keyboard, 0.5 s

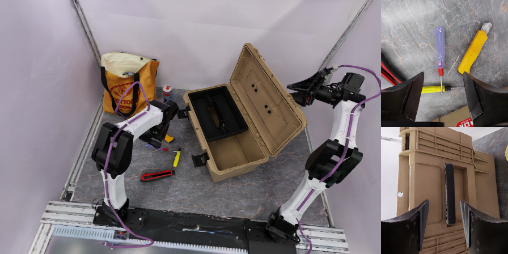R 420 623 592, -74 20 65, 32 95 7, 55. L -129 863 493, -38 91 15, 27 -5 96, 67. Camera 953, 2 84 55, 100 -3 0

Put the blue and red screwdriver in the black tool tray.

R> x1 L> a1 f1 s1 j2
